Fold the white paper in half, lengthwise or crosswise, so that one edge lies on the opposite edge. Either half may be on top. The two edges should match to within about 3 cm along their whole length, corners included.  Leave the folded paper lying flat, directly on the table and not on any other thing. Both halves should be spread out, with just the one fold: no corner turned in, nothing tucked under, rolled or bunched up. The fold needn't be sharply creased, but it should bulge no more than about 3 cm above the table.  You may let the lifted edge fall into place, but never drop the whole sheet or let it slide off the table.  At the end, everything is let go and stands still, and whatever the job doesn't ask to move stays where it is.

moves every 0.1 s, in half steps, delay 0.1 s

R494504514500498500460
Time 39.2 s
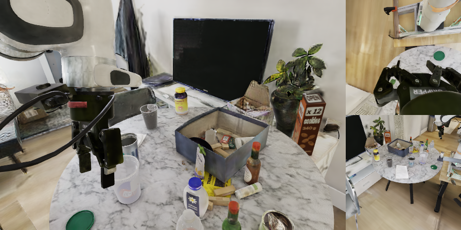C528 R457566320493592462427521565088e374459275

R489506526502498499460
R471516566506494500460
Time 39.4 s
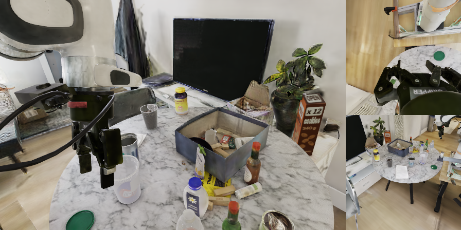C528 R456566321493592462426521564076e374459275

R456524602509490502464
R442536641513486501473
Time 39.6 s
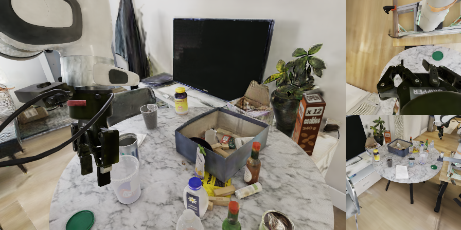C528 R454567326494593464425519563058e375459276

R435542666513484501482
R430544678513484501491
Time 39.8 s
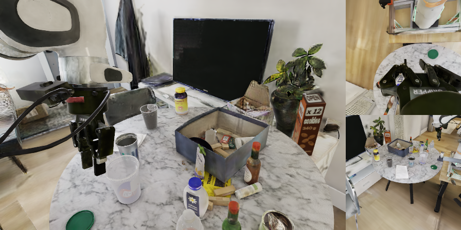C528 R448569337496594467422517560040e378458277

R430544684513486502500
R433544688513486502500
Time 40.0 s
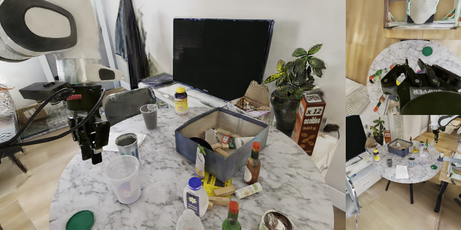C528 R442573350498595470419516556040e381457281

R434544691514486504500
R432544694514486504500
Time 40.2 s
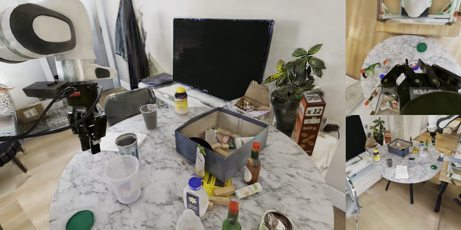C528 R437575362500596474416514552040e385456287

R430546694514486504500
R429546697512486507500
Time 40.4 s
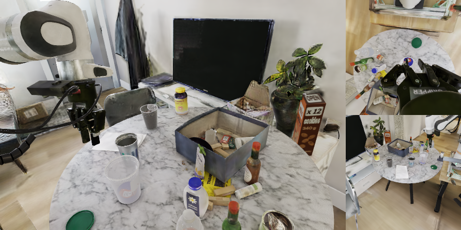C528 R432578376501597477413512549040e389456294

R429548697512486507500
R428548699514486506500
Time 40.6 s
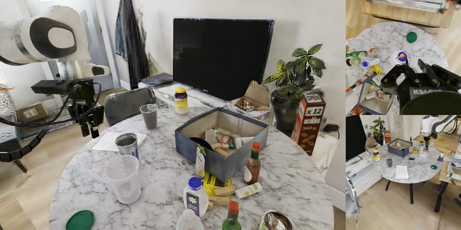C528 R426581389501598480411510545040e393456302

R428550699514486506500
R429556697514484504500
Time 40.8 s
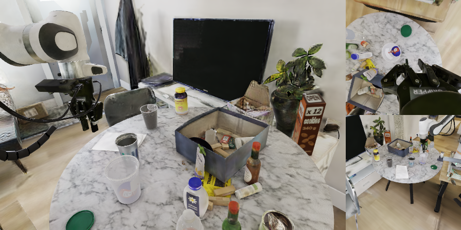C528 R420584402500599485409507541040e397458311

R433560696513484502500
R437572695513484501500
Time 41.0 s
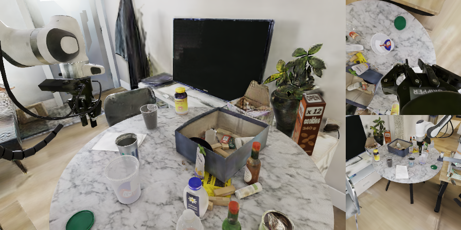C528 R414588415500599488407505537040e401461320

R438582692513484501500
R439596688513484502500
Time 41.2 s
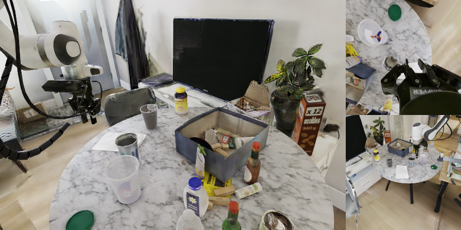C528 R409592427501600491405503532040e404466330

R440608685515484502500
R446624675513486502500
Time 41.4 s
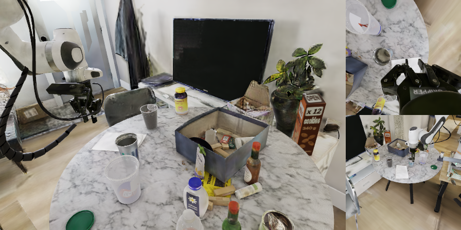C528 R404599439500600495404501528040e406473340

R449636666513488501500
R459644649508492500500
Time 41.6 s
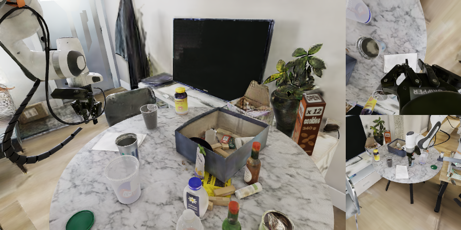C528 R399608449499600497403500524040e407481349

R465646635506496498500
R476630613
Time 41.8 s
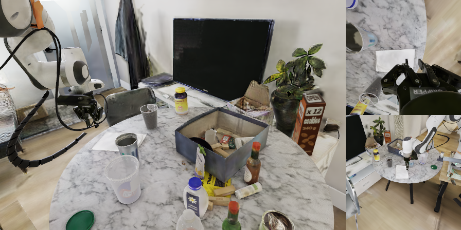C528 R395619457498600498402499522040e407491357

R484614596505502496500
R494582574505502496500
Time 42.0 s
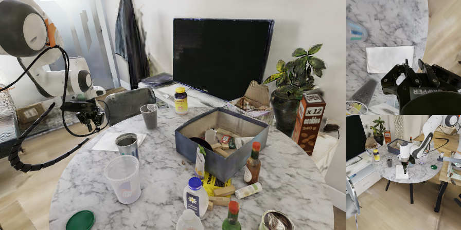C528 R393629462498600497402499521040e406500363

R500556560505502495500
R505526546505502495500
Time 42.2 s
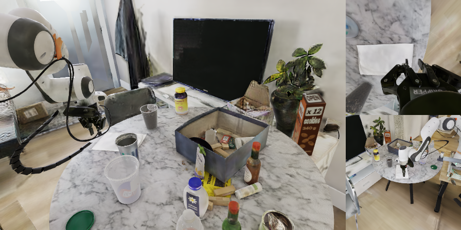C528 R392635465498600497402498521040e405506366

R506508536505502495500
R508498527505502495500
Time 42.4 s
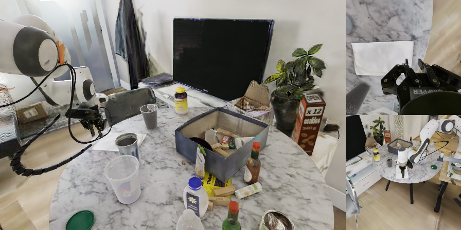C528 R392636467498600498402498522040e405508367

R508496521503502495500
R507498517503502495500
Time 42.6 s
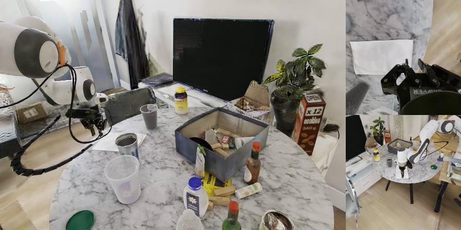C528 R392636468498600499402498522040e405509367

R508498514
R505500511
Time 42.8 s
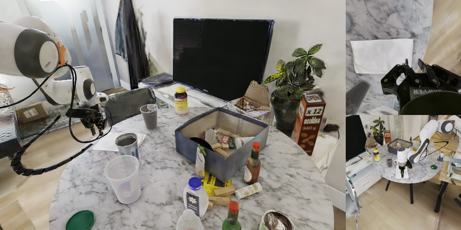C528 R392636469499600499403499522040e405509368

R504502507
hold
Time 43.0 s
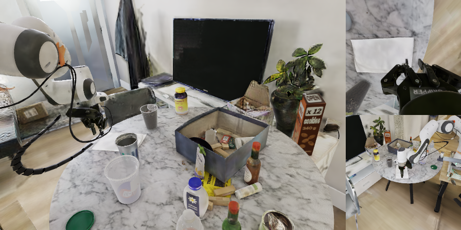C528 R393636470500600500403500522040e404509368

hold
hold
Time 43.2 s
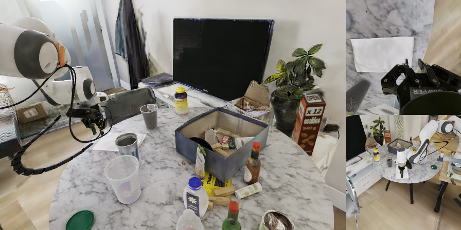C528 R393636470500600500403500523040e404510368

hold
hold
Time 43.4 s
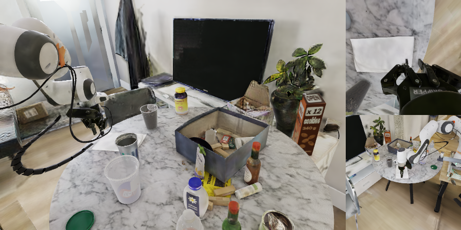C528 R393636470500600500403500523040e404510368

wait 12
R497504497
R496508495
R496512495
R496518493
R495522491
R495524491
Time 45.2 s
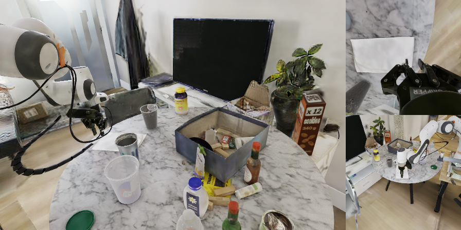C528 R393637469500600499403500523040e404510368

R493524491
R493526491
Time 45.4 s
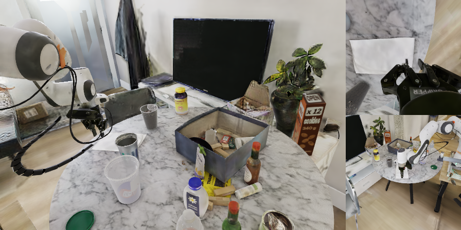C528 R393638469500600499403500523040e404511368

R494524493
R495524495
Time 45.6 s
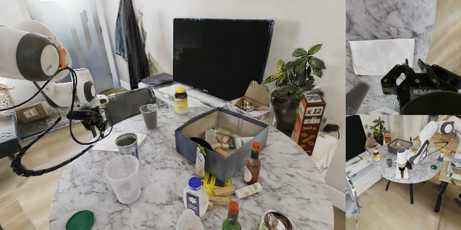C528 R393639468500600498403500522040e404511368

R495522497
R494522502
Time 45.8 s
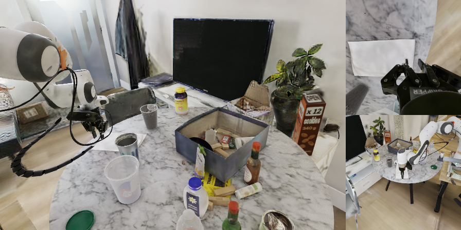C528 R393640468500600498403500522040e404512369

R495522504
R495524505
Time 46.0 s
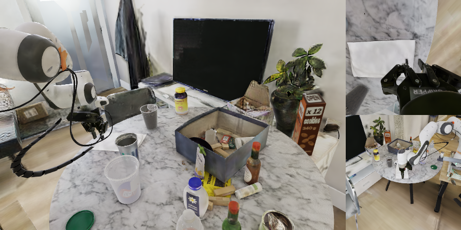C528 R392641467500600497403500522040e404512369

R495524505
R496524507
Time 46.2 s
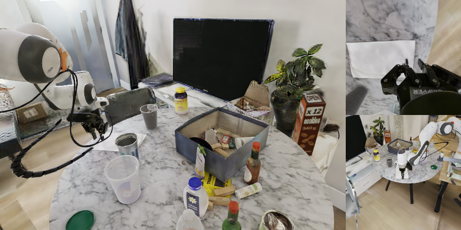C528 R392642467500600497403500522040e404513369

R498524507
R498524509506500498500
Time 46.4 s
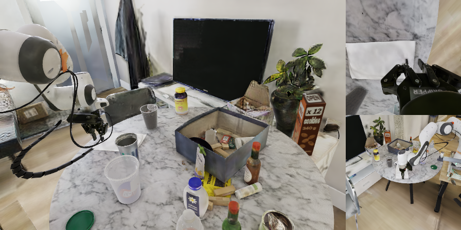C528 R392643467500600497403500522040e404513369

R499526511506500498500
R497526511506502498500
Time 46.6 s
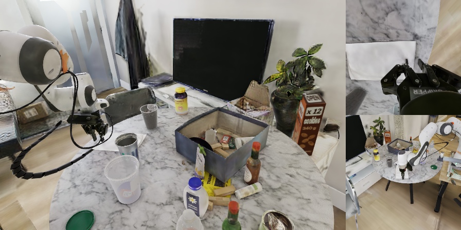C528 R392644466500600497402500522040e404514369

R498526513506502500500
R498526513506502500500
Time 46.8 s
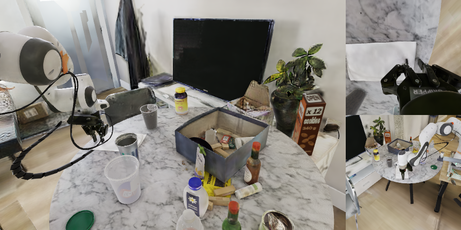C528 R392644466500600497403501522040e404514369

R498528513506500500500
R500500500500500500500
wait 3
R500500500500500500461
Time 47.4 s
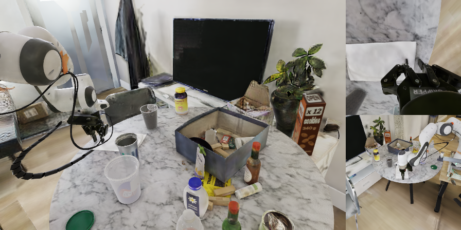C528 R392644466500600497403501522040e404514369

R500498500500500500461
R498498499500500500464
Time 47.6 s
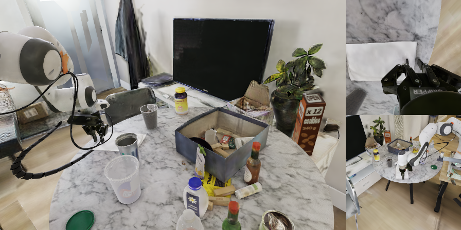C528 R393644466500600497403501523027e404514369

R493500498500500500473
R495502497500500500482
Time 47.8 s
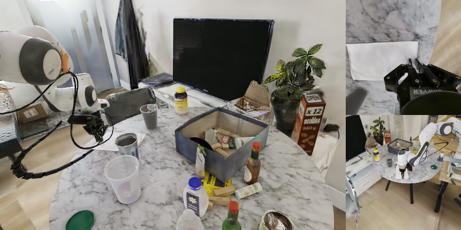C528 R392644467500600497403501522009e404514369

R499502496500500500491
R501502498500500500492
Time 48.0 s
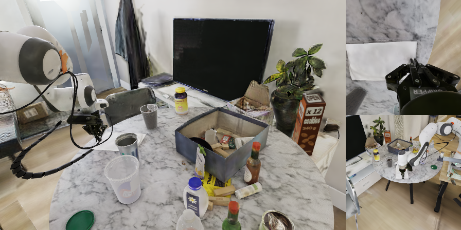C528 R392644467501600497402501522009e404514369

R501502498500500500492
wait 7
R499492498504502505492
R499482498508502506492
R503458497508502512492
